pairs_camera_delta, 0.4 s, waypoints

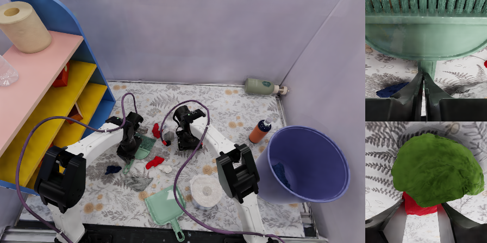R 60 108 913, -6 49 87, -10 -87 48, 38. L -233 170 867, -4 51 86, 94 32 -15, 0. Camera 864, 2 -49 -87

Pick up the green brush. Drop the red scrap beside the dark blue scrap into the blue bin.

R: position x=+15 y=-10 z=-32 rotation rx=-2.3 ry=+1.1 rz=-0.2 grip=-38 | L: position x=+2 y=+1 z=-6 rotation rx=-0.3 ry=+0.5 rz=+0.9 grip=+47
